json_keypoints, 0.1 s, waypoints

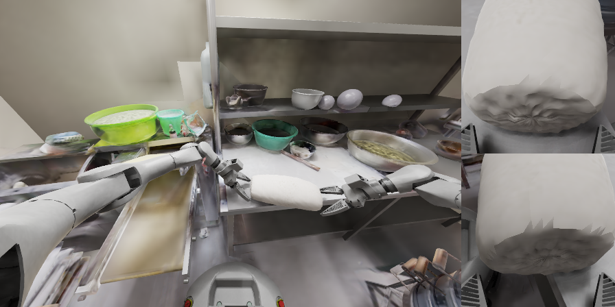R 449 -427 29, 19 66 -73, 97 -25 2, 120. L 526 -76 30, -7 -70 -71, -99 13 -3, 119. Base. Camera 52 26 615, 81 0 -58, 0 -100 1
{"right": {"points": [426.1, -506.0, 116.4, 381.2, -409.2, 27.6, 516.6, -444.2, 31.0]}, "left": {"points": [534.5, 8.1, 115.0, 457.2, -67.1, 27.6, 595.4, -84.6, 31.6]}, "base": [0.0, 0.0, 0.000]}

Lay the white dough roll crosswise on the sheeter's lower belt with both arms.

{"right": {"points": [411.5, -521.1, 116.4, 366.5, -424.8, 27.3, 501.3, -458.6, 31.2]}, "left": {"points": [524.3, -7.2, 115.3, 447.4, -82.2, 27.7, 585.2, -99.4, 31.6]}, "base": [1.2, 0.2, 0.018]}
